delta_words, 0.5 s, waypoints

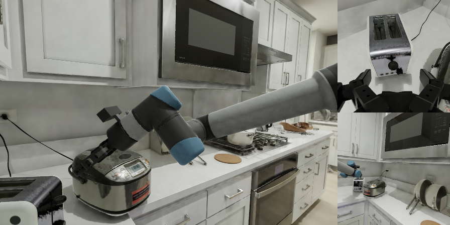R -220 191 460, -77 64 3, 3 0 100, 85. Camera 443, 0 10 100, 100 -2 0

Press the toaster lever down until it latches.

R left 16 down 9 near 1 close 42
